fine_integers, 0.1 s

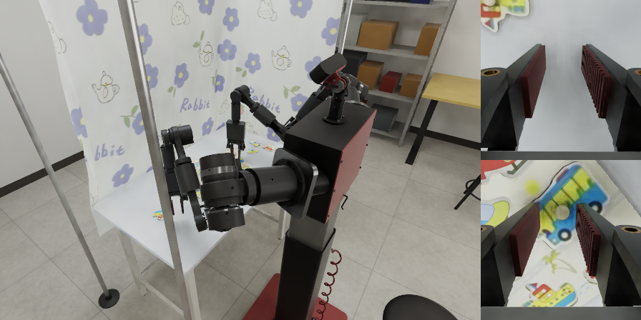R 502 -260 35, 1 0 -100, -94 -33 -1, 31. L 435 240 62, 1 -1 -100, -64 -77 0, 31. Camera -304 806 931, 49 -67 -56, -81 -59 0
50234,-25998,3481,-25594,18064,-134,3113,43511,24046,6182,29470,-10696,180,3128

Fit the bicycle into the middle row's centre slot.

50902,-25893,4994,-25451,17994,-280,3160,43519,24055,6174,29462,-10685,158,3222
